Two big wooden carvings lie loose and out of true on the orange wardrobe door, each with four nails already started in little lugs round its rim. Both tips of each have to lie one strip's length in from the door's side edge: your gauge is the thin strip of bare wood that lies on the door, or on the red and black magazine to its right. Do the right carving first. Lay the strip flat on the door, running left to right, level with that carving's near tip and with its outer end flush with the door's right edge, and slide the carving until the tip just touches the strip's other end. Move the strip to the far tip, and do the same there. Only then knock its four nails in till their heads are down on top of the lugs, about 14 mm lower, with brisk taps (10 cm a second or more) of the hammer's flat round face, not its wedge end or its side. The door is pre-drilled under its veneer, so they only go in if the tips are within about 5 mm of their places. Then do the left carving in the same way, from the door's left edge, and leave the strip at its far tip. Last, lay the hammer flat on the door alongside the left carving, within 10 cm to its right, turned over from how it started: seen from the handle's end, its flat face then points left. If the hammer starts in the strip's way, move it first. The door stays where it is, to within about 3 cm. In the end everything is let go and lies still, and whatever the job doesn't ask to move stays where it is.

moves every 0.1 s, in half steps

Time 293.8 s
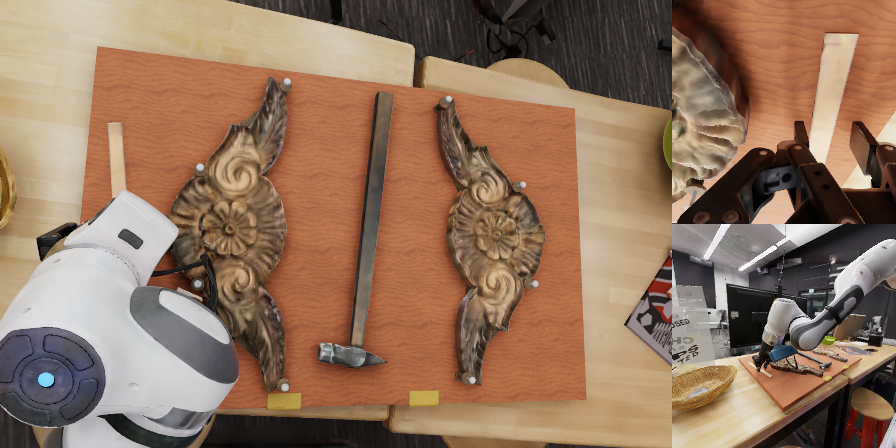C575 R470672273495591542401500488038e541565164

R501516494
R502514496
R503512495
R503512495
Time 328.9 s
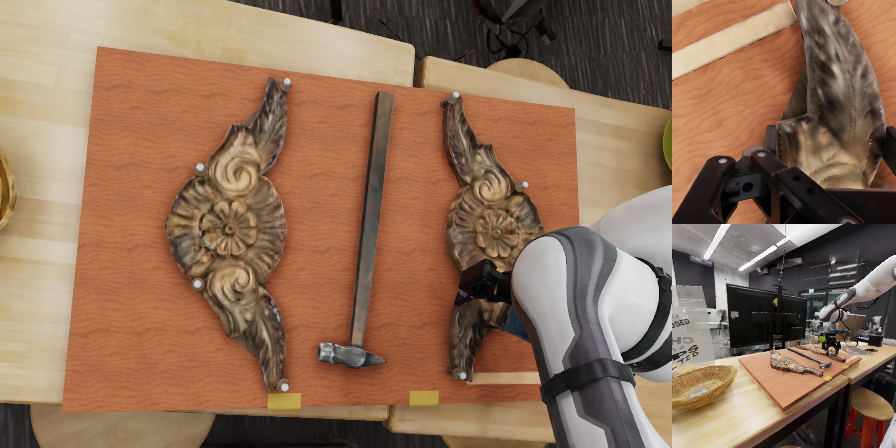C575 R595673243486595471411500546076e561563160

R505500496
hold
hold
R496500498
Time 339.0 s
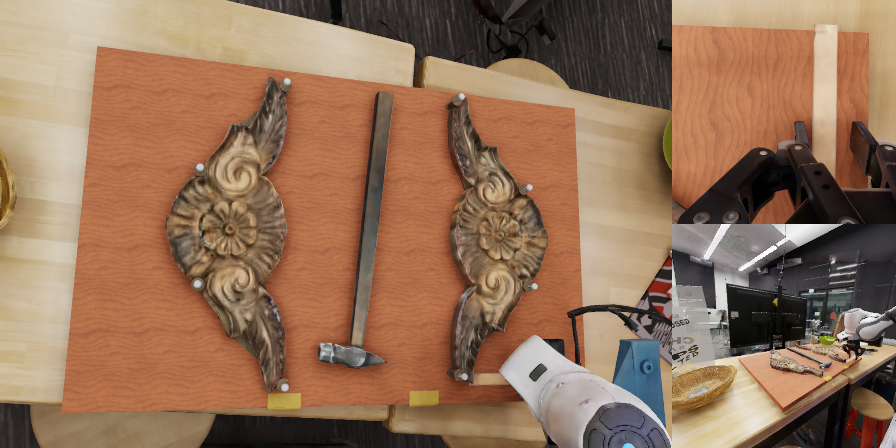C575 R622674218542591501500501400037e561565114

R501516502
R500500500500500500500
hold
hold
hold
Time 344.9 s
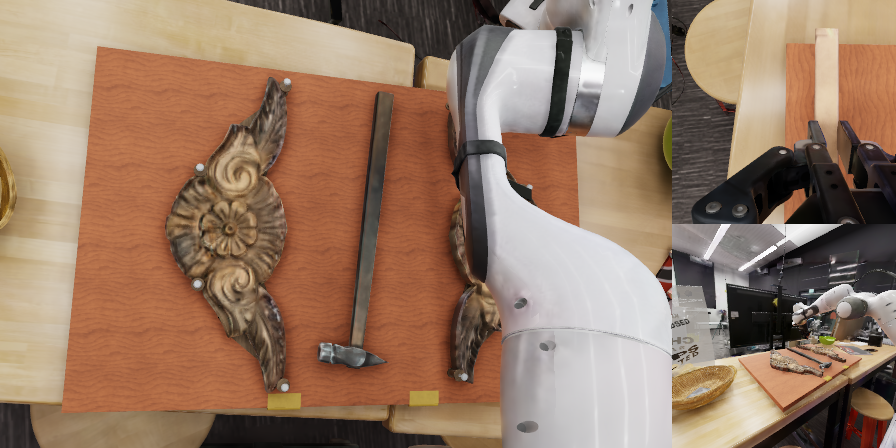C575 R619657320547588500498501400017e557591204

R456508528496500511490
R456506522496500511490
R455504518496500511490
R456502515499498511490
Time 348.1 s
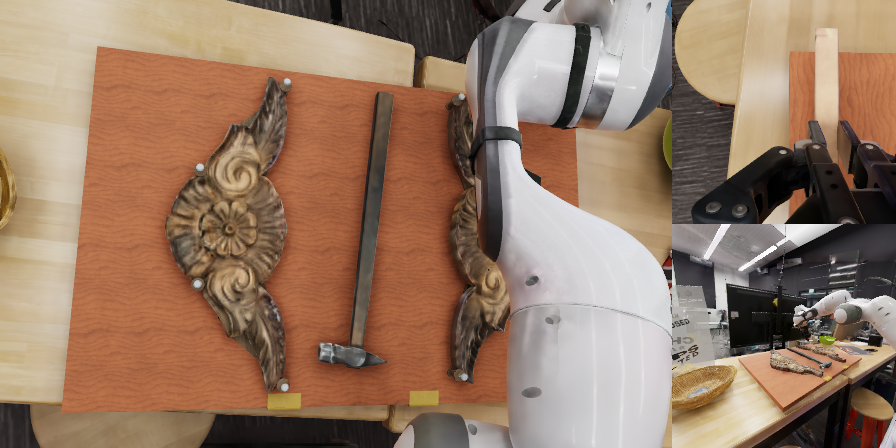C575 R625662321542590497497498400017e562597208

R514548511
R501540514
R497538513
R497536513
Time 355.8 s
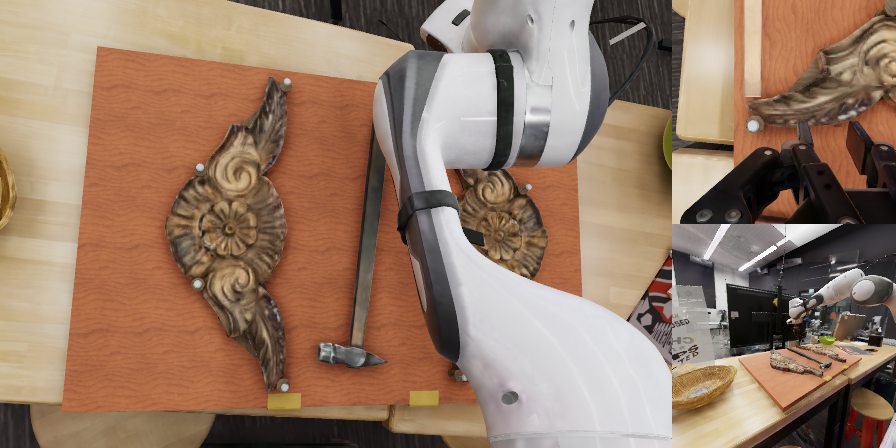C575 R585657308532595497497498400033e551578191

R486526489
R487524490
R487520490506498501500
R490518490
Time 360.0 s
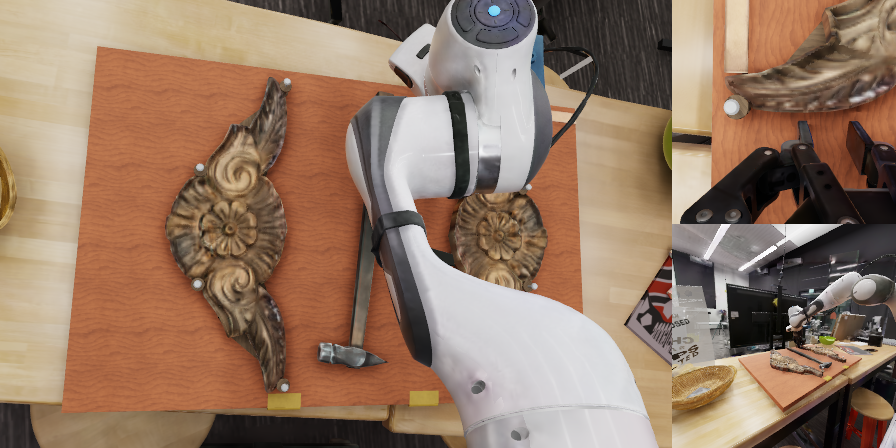C575 R582671306532595499498500400033e550578191

R514508491
R514508491
R511508491
R509506492
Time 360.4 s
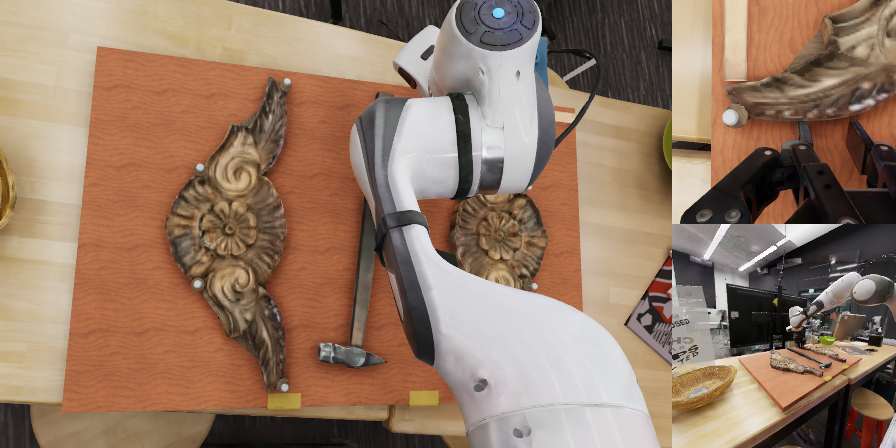C575 R583671306532595499498500400033e550578191

R507506492
R505506493
R505506493
R505506493
R504506492
R504504492
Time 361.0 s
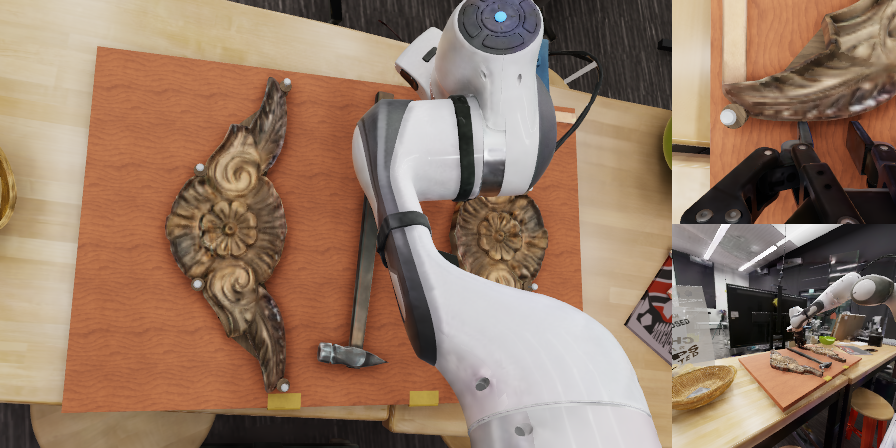C575 R584672306532595499497500400033e551578191

R499502493
R498496494
R496494495
R496492495
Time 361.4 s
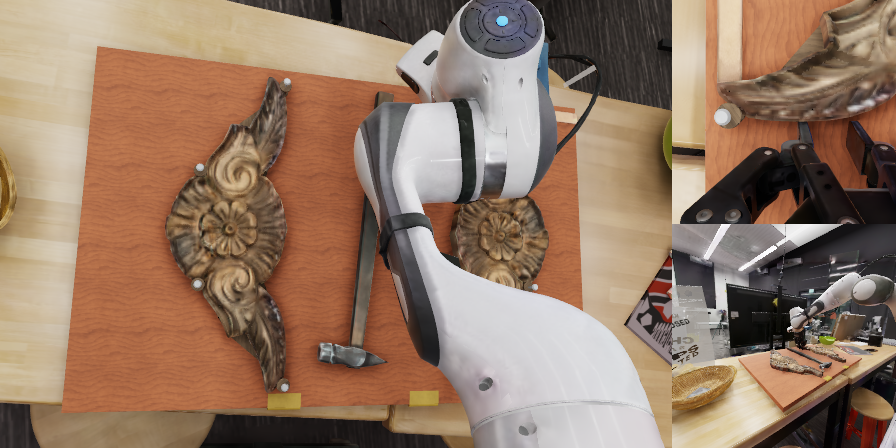C575 R584673305531595499497500400033e551578191

R497494497
R499496498
hold
hold
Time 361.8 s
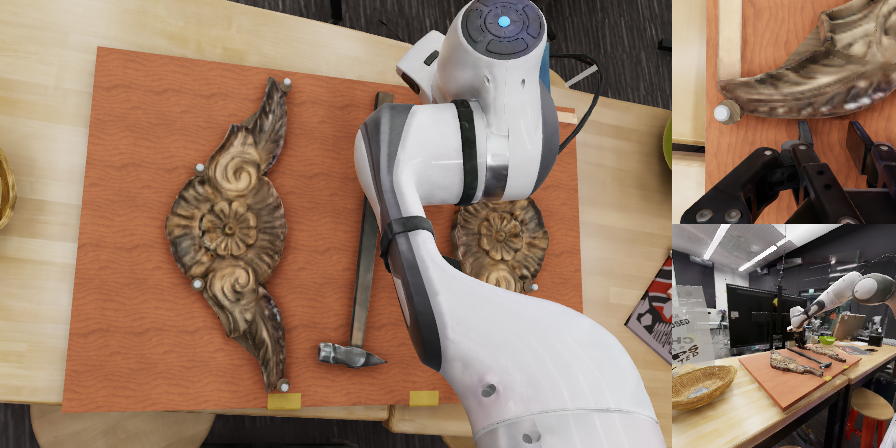C575 R584672305531595500498500400033e551577190

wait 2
R490494500
R480486501
R473450501
R472414500
R470408473499516506500
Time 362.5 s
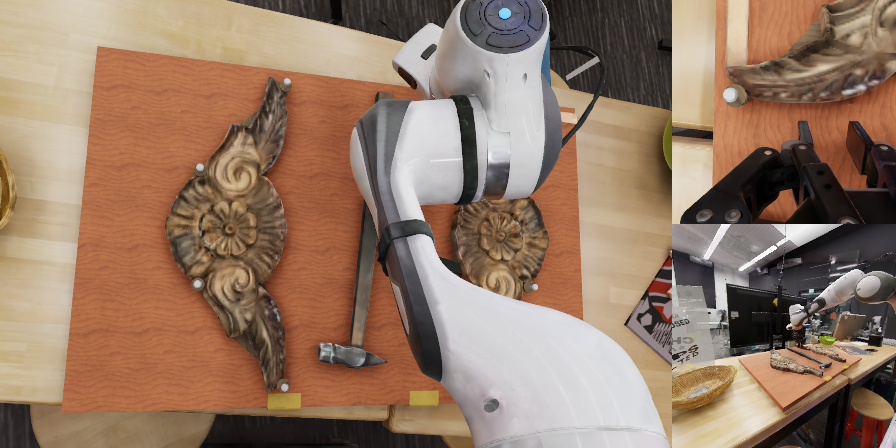C575 R581666305531595501499501400033e551576188

R469416446502530509500
R472444440500534510500
R464466424503538513500
R457480412503544516500
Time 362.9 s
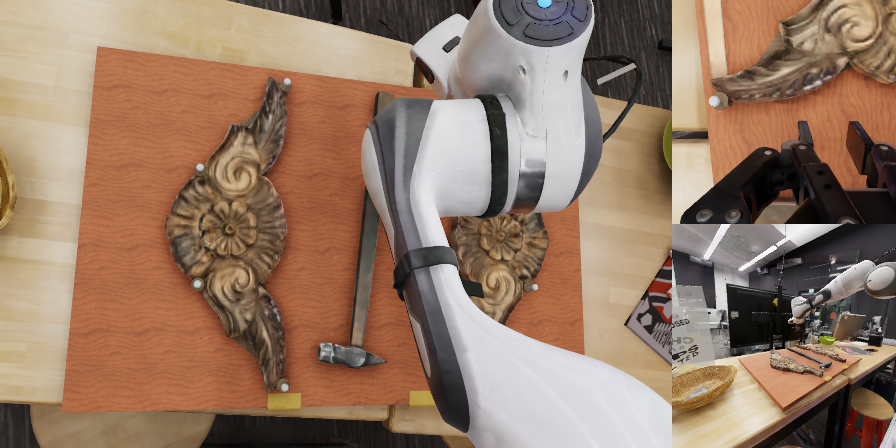C575 R579656298529596499485504401033e552571181

R458488416503540516500
R456492407504542517500
R454494401505546519500
R458498413504540517500
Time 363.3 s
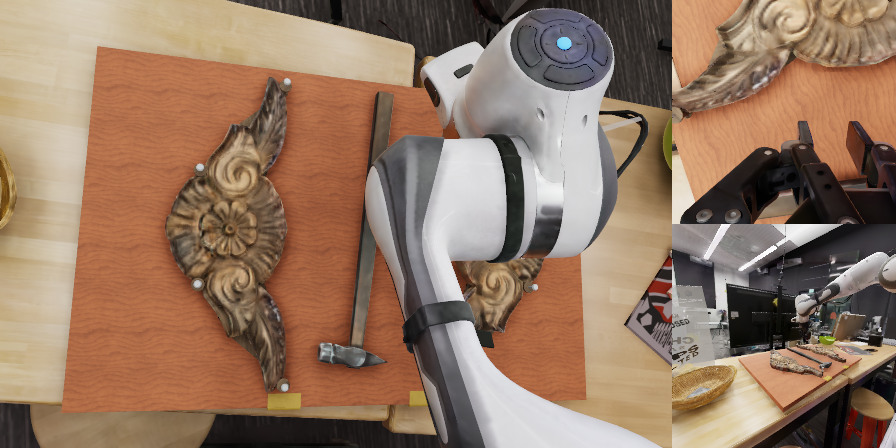C575 R575655287523597497467505406033e553567171

R455498410505544519500
R453500407506548521500
R459502427505538516500
R461500429507542518500
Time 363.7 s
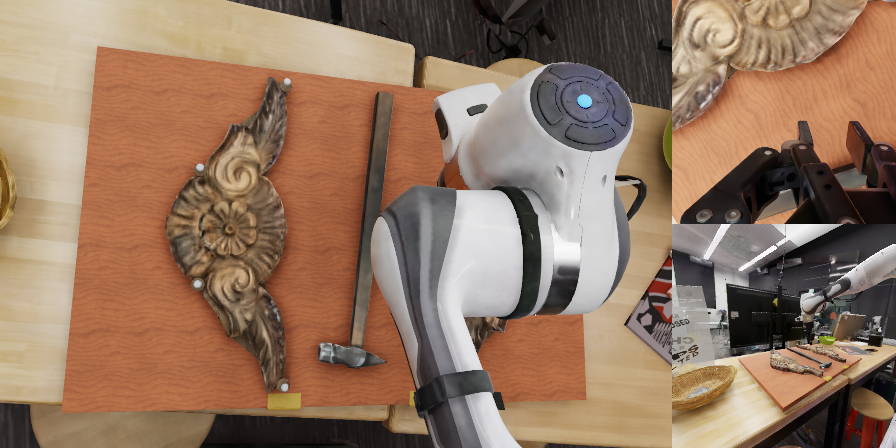C575 R572655276518598496451505413033e554563162

R459500430508546519500
R459502433510554522500
R461500436512556524500
R468500448513558523500
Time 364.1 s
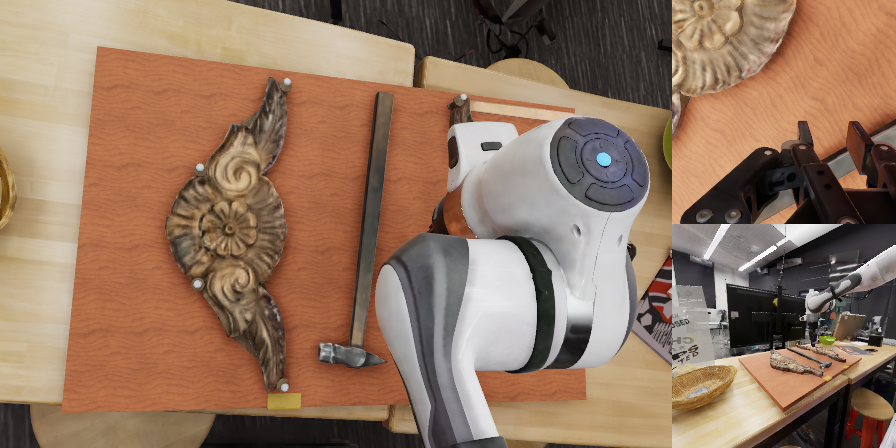C575 R568655266509600496431504428033e555561152

R476498460513560523500
R483498475511576517500
R487498487509592514500
R489498496506616511500
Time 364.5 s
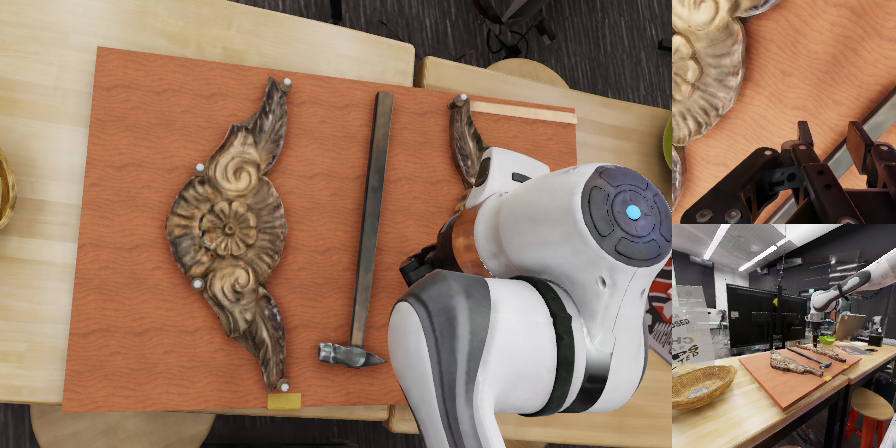C575 R567655261503600499409503458033e556561145

R488500502505636509500
R488500504503648507500
R488498507503654507500
R488498507503656507500
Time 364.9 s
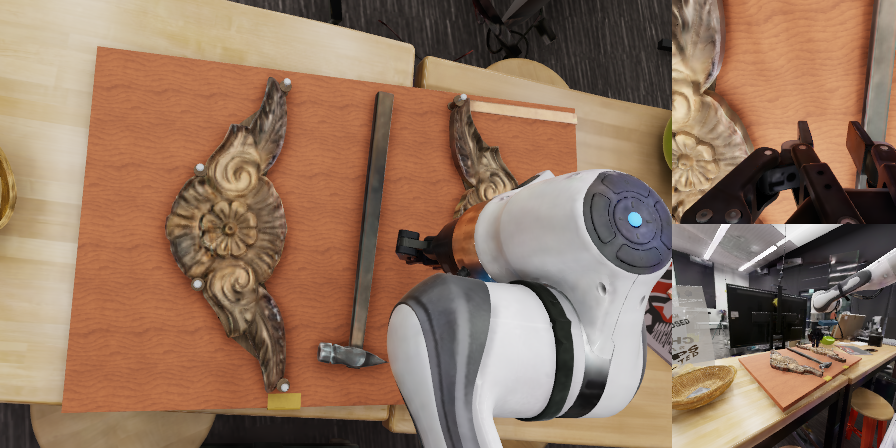C575 R566655261503600500404503528033e555561144

R491498508503656507500
R489498506503656507500
R491498505503656507500
R489500506503658507500
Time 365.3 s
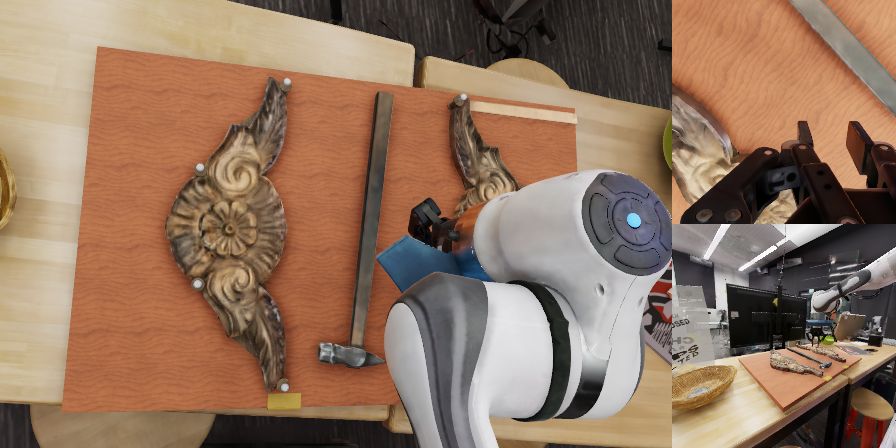C575 R566655261503600500442502582033e554561144

R489500506502658509500
R489500506502658509500
R489500506502658509500
R489500506502644509500
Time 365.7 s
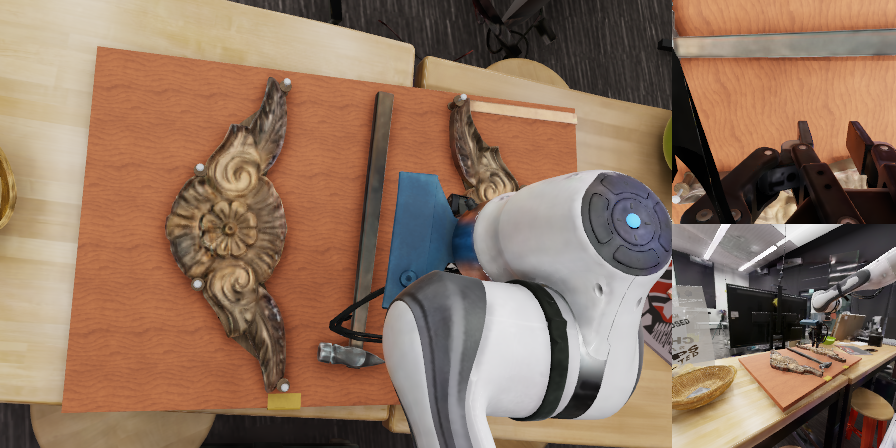C575 R566655261504600500525499597033e552561145

R489500506502630509500
R484500500495602517500
R482500494491580528500
R479498481488564536500
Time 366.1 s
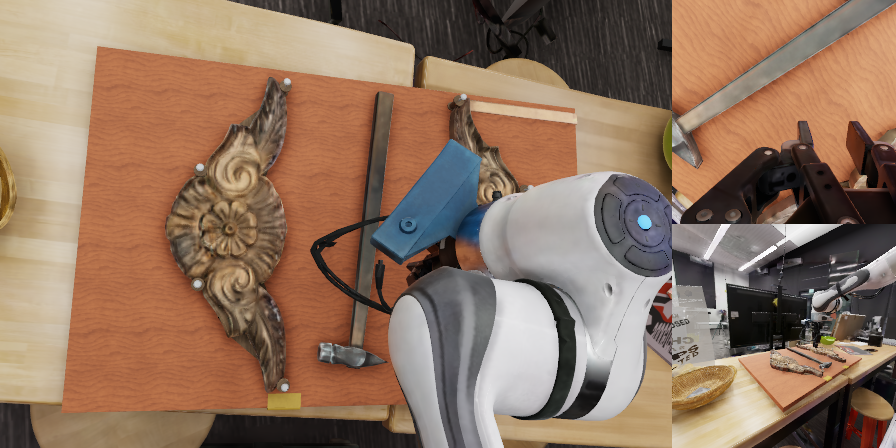C575 R566655261500600500566500575033e552561145

R478498469486556540500
R474496459484554541500
R468494451484552541500
R465492441484550541500
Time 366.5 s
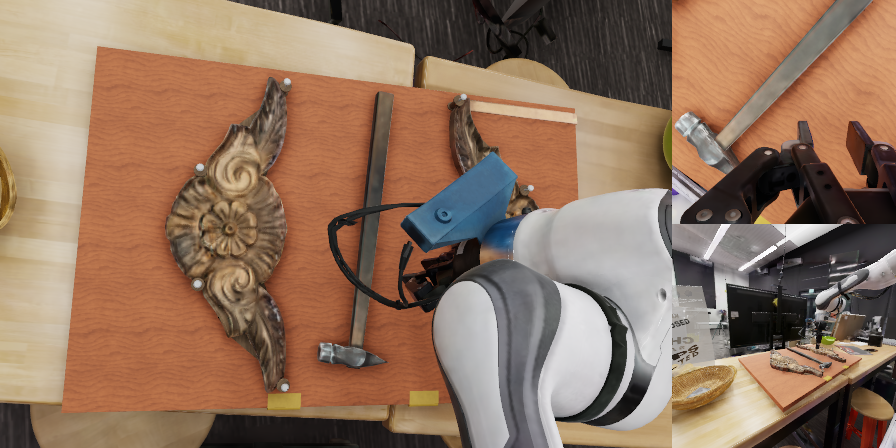C575 R564656255482598496583518553033e552561143

R461490436486550543500
R462492433486550543500
R462494433486550543500
R463496435486550543500
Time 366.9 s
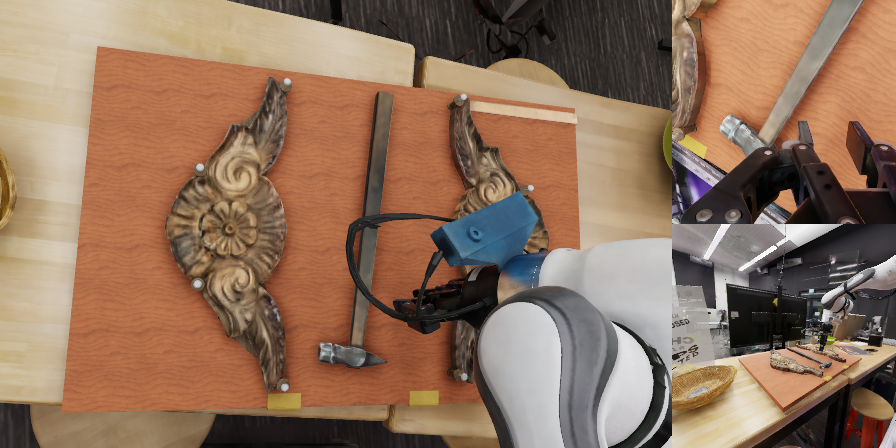C575 R561658246465593495588535532033e552561138

R463498442487548541500
R468494457491538533500
R470492465492534532500
R470488473493532529500
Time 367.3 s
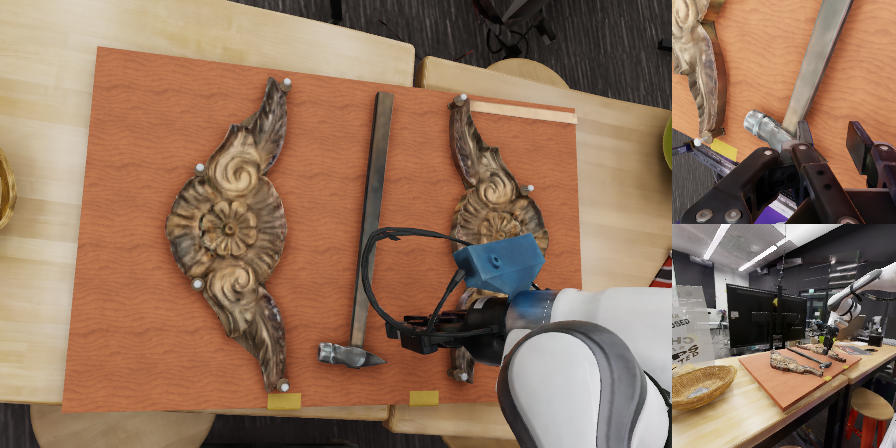C575 R559660239454589498587546516033e552561133

R471488477493530529500
R475486482493526526500
R477486485494526528500
R479484486494528528500
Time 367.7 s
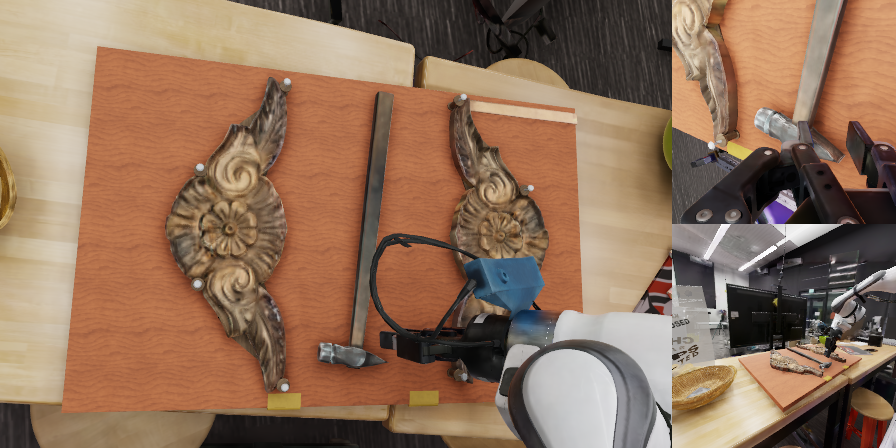C575 R557662235446584502584554504033e551561130

R480484488494528528500
R481482489494528528500
R482478497496520524500
R483474501498514517500
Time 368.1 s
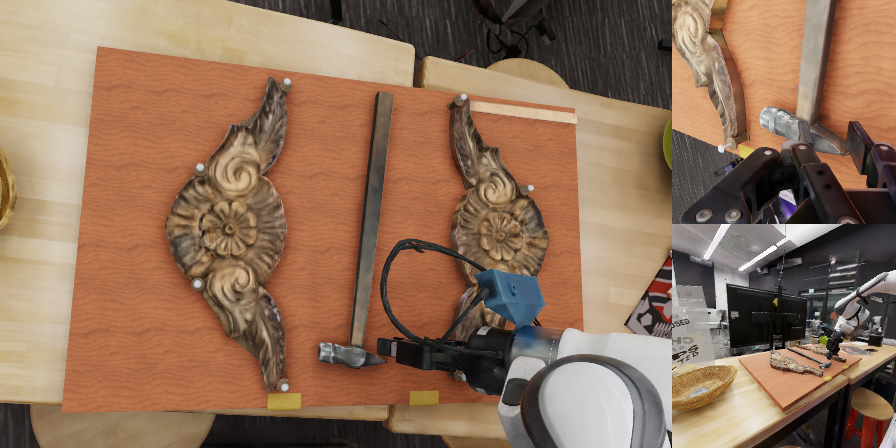C575 R556663233441580505580560494033e551562129

R484472505499510514500
R485472507500508513500
R486472509500508513500
R486474509500508513500
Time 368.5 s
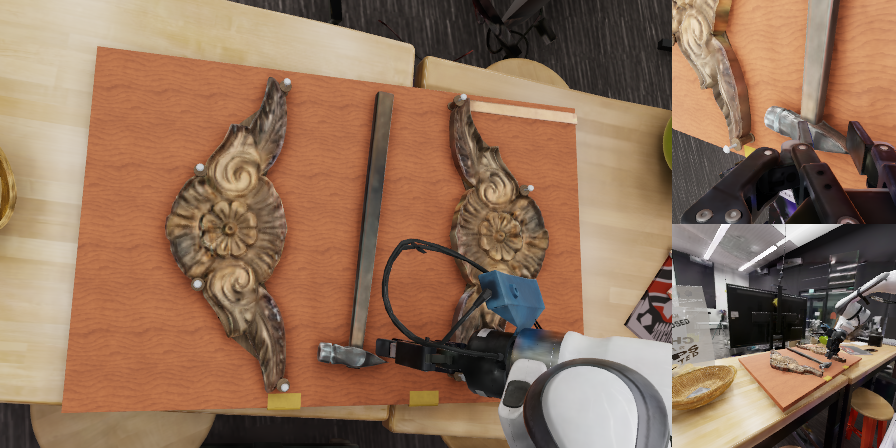C575 R555662233439579506579561493033e551562128

R491476508500506510500
R495484507501502507500
R497490505
R499494506
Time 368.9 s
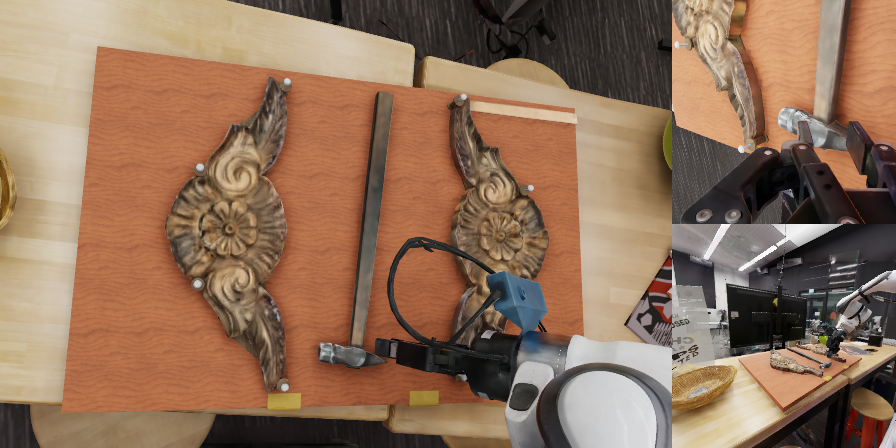C575 R554660233436577508576564491033e551562127

R501498504
R501500504
R501502504
R500502503
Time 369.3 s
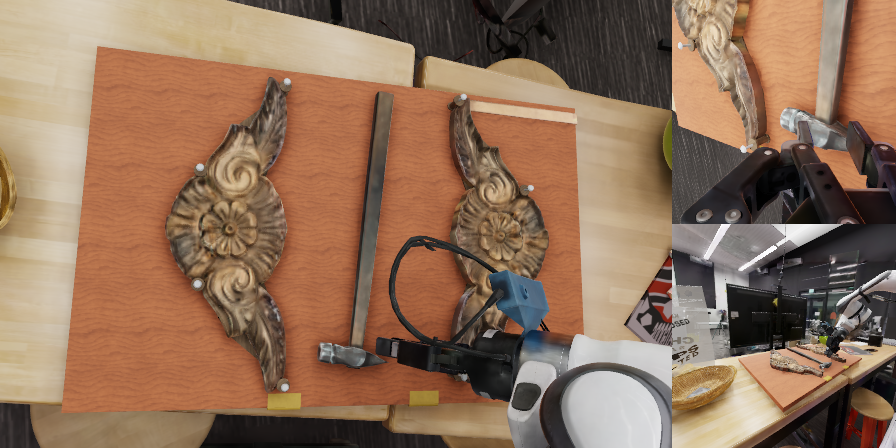C575 R554659233436576508576565491033e551562127

R500504503
R500504503
R500504503
R501504502
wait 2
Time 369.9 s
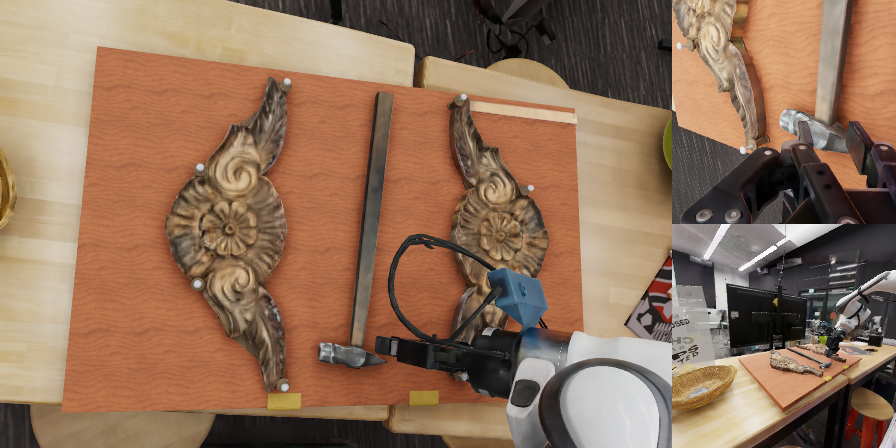C575 R554660234436576507576565491033e552562128

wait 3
R498516517500502500500
R494528531
R494534541
R490540542
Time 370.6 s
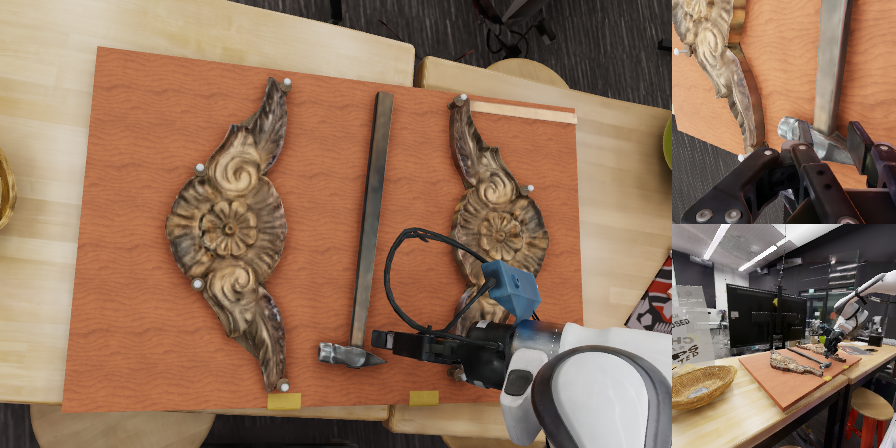C575 R554662236435576507575565490033e553561131

R486538537502504499500
R484534531
R488524523
R489518519
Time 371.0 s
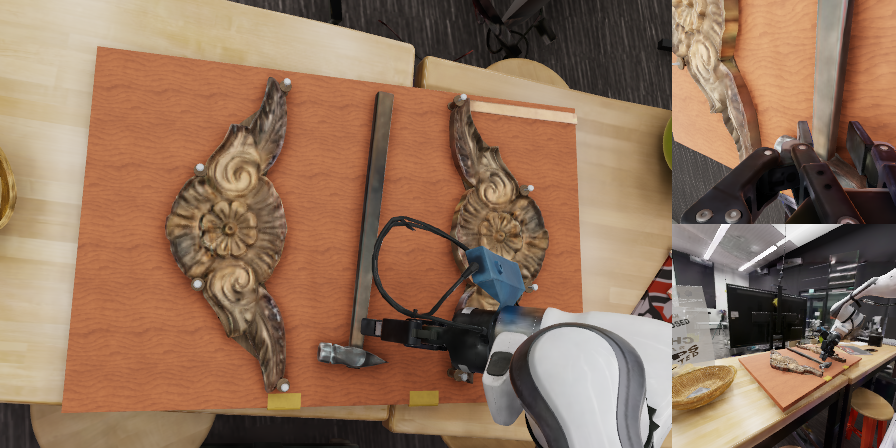C575 R552666239435576506575565489033e554561136

R489516514505502496500
R487518513505502496500
R484520513505502496500
R485522510
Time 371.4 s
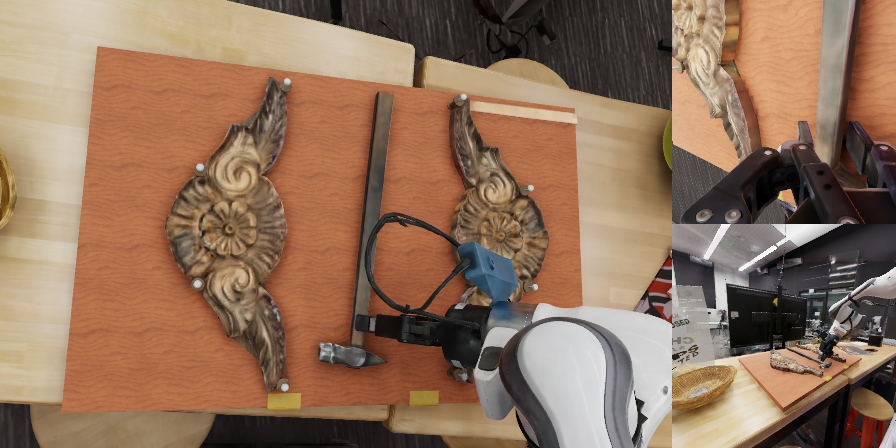C575 R550668240435576506575565489033e554561137

R488520507
R493516503
R494514502
R496512501
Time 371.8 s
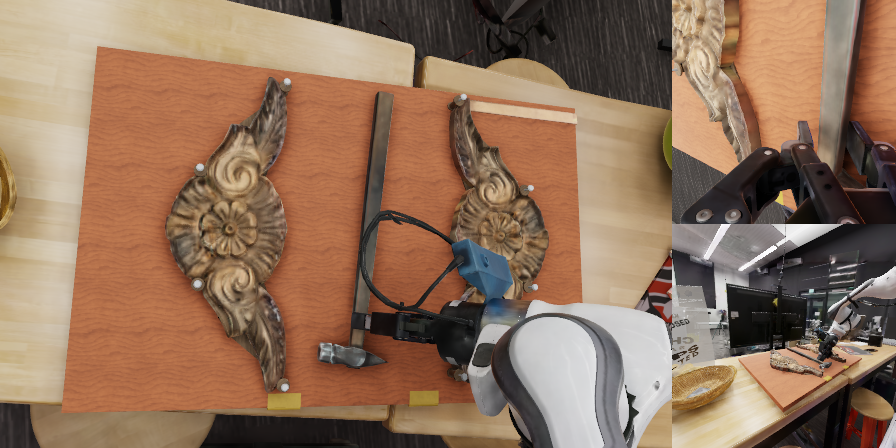C575 R549668241435576506575565489033e554561138

R497512503
R497512503
R497510500
R497504497
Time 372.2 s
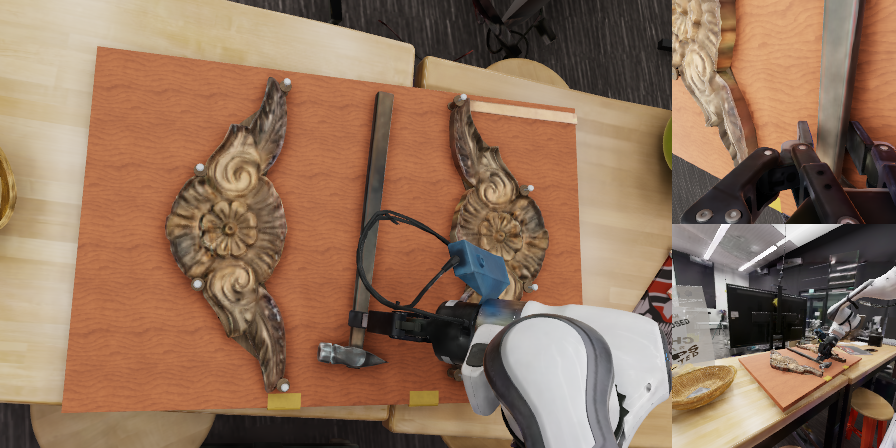C575 R548670241436577507576564489033e554561138

hold
R502496496
R503494497
R503494497
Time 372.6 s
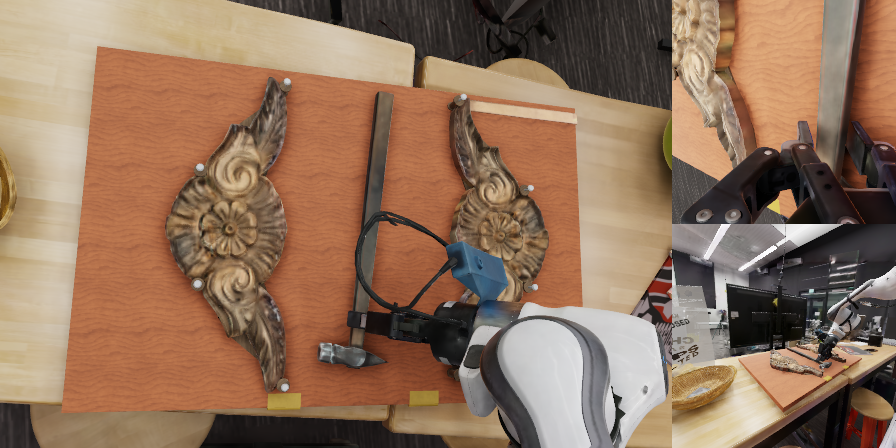C575 R548670241436577508576564490033e554561137

R503496497
R503498497
hold
hold
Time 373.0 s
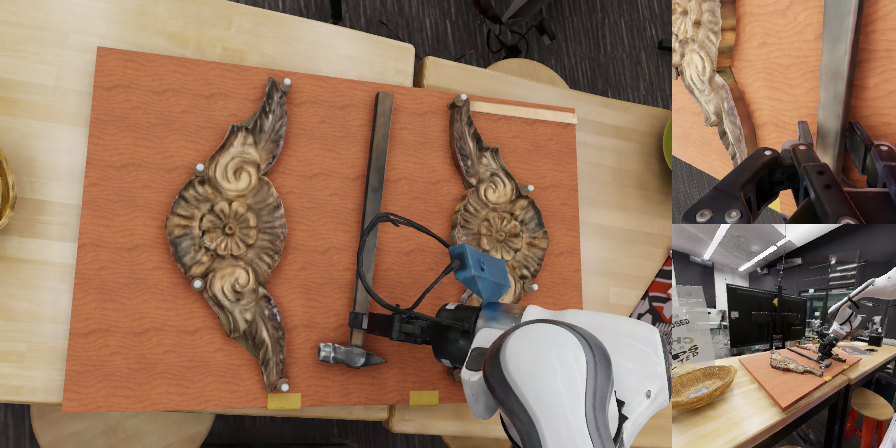C575 R548670241437577509576564490033e553561137

hold
R497506500
R497512500
R497514500
R500512503
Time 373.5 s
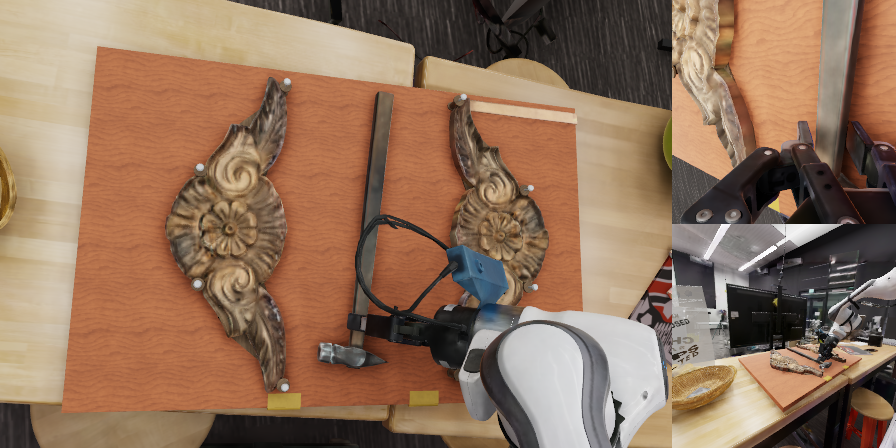C575 R548671240436577508576564490033e553561137

R501510504
R501508504
R501508504
R501508504
R501508504
R501508504
R501508504
R500508503500500500467
R500510503500500500467
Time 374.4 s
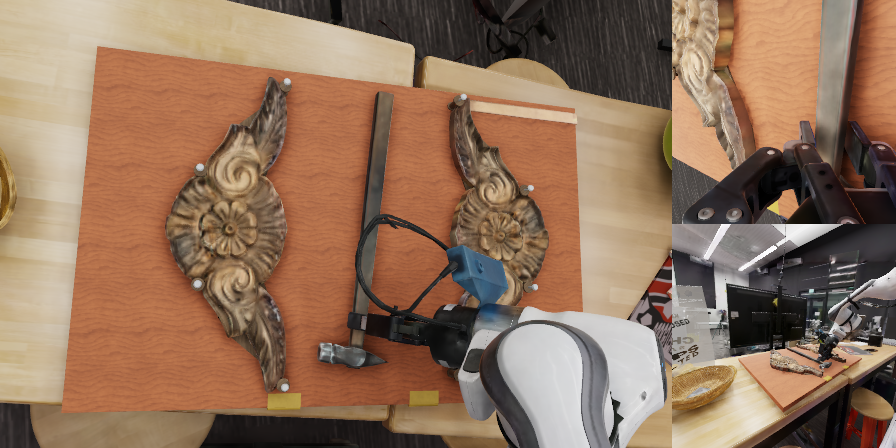C575 R548671241436577509576564490026e553561137

R501508502498498501470
R500504500498498501478
R500504500497498500478
R500502500497498500478
R500484500
R500466500
R503440507510486497490
R507414512522474495490
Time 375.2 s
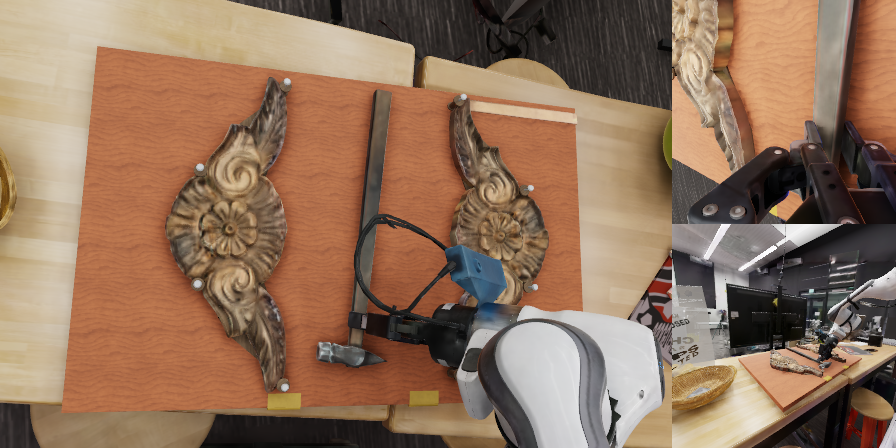C575 R548671241437577509577564493022e553561137

R511390517531464493490
R511372517536460494490
R511368514538458493490
R514372511541458493490
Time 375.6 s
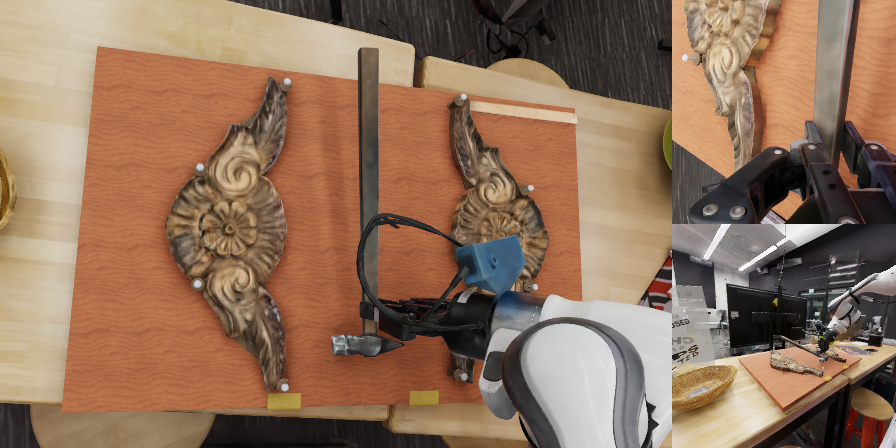C575 R550660246438578512578560518022e553561134

R516384513541456493490
R518394516538456493490
R519406521538456493490
R520416525538456493490
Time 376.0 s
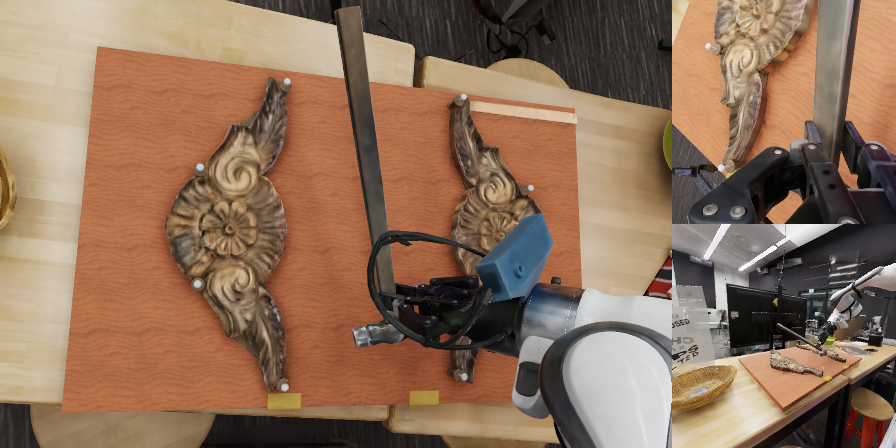C575 R552650250439577516574549545022e553561132

R521428529538454493490
R522436534535454492490
R524446540535454492490
R527452543535454492490
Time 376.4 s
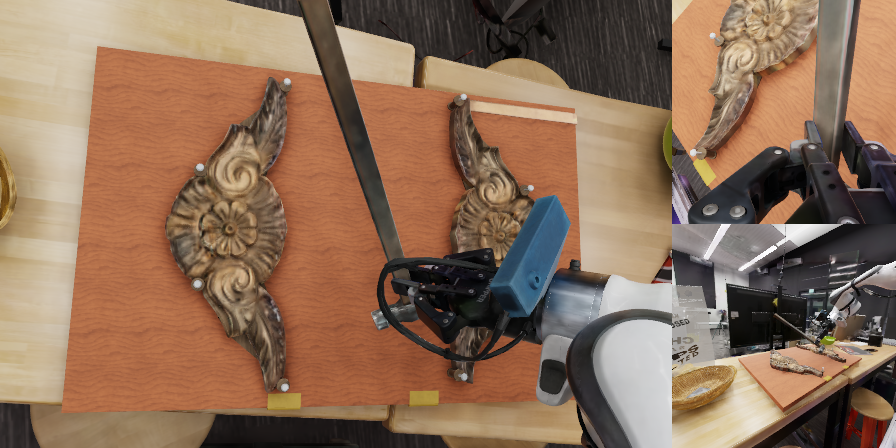C575 R555646255439577519564534568022e555561135

R528454544535456492490
R528456547536456494490
R525456550536456494490
R524454552537456495490
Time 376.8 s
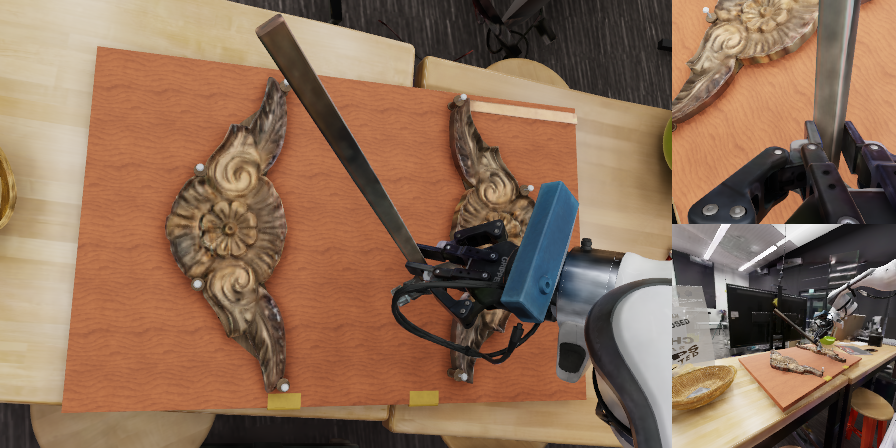C575 R560646261439577520549516586022e557561141

R521452555537456495490
R520450556537458498490
R518450555537458498490
R518450555537456498490
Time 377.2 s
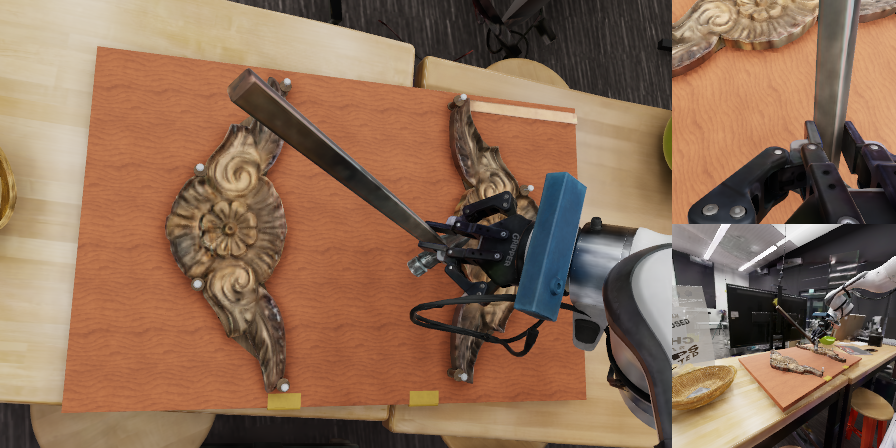C575 R564646269439576522530497595022e559561148

R520450553537456498490
R520450553538456500490
R520450553538456500490
R520450553539456497490
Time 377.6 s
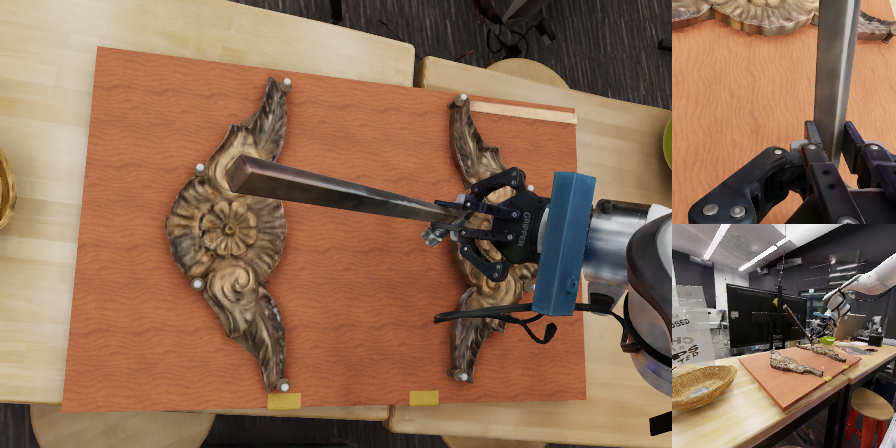C575 R567646275437574523512479597022e560562155

R518448555539458497490
R518448555539458497490
R520448553537456498490
R522448552539456497490
